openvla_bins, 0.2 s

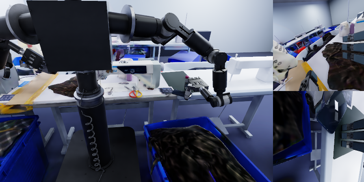R 421 35 1198, -1 84 54, -56 44 -70, 106, tips -112 -45 142, -153 -164 132, -128 -186 131, -101 -203 124. L -755 -203 1216, -9 -14 99, 99 -8 8, 114, tips -112 41 144, -161 174 130, -135 196 130, -109 215 121. Camera 621, 0 -87 -49

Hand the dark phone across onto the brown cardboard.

128 128 129 129 127 128 211 128 126 127 133 134 129 133 135 130 134 136 131 128 128 128 128 128 128 255 128 128 128 128 128 128 128 128 128 128 128 128
